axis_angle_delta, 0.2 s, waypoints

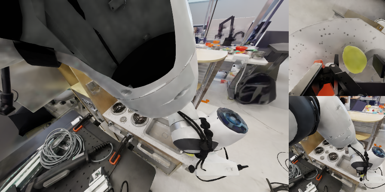R 523 -377 29, 5 4 -100, -55 83 1, 61. Camera 291 -296 574, 58 44 -68, 55 -83 -7

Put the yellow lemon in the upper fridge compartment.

position: 0.7 -0.4 -1.0; rotation: -0.13 -0.50 -0.86 1.3; gripper: 2.1
